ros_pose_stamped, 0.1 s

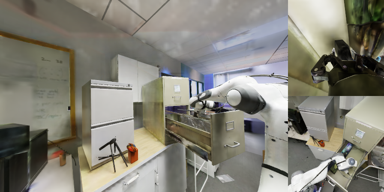R 468 -377 211, 29 6 -96, 54 82 21, 64. Camera 49 521 540, 81 -59 2, -59 -81 -3
pose: {position: {x: 0.4685, y: -0.3765, z: 0.2113}, orientation: {x: 0.294, y: 0.944, z: 0.073, w: 0.130}}
gripper: {position: 0.0638}

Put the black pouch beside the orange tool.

pose: {position: {x: 0.4751, y: -0.3766, z: 0.2081}, orientation: {x: 0.288, y: 0.944, z: 0.073, w: 0.144}}
gripper: {position: 0.0631}
